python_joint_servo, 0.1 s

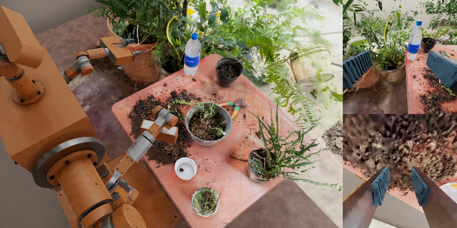R joints 111 -119 -99 -73 -23 100 -24, 331 -13 57, 0 0 -100, 64 -76 0, 33. L joints -70 -88 105 -138 22 50 -16, 473 399 282, 94 2 -34, 2 -100 -1, 88. Camera 67 -482 1189, 30 43 -85, 82 -57 0
right.servo_j([1.939, -2.084, -1.734, -1.274, -0.409, 1.746, -0.412])
right.gripper.move(0.033)
left.servo_j([-1.220, -1.532, 1.834, -2.410, 0.380, 0.870, -0.284])
left.gripper.move(0.088)

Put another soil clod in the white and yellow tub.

right.servo_j([1.937, -2.088, -1.741, -1.266, -0.414, 1.738, -0.401])
right.gripper.move(0.032)
